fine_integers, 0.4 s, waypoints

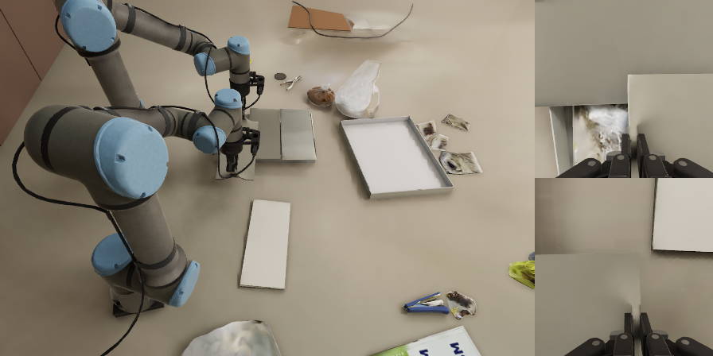R 340 0 119, 0 -1 -100, -26 -97 1, 9. L 420 302 120, 0 0 -100, -25 -97 0, 9. Camera 280 -787 977, 15 64 -75, 98 -22 0
33958,8,11864,31092,-4066,-27,907,41987,30236,11994,31159,-4004,-39,900

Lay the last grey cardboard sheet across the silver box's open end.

33401,12174,11429,31144,-3678,-29,0,40688,42413,11691,31198,-3689,-36,3
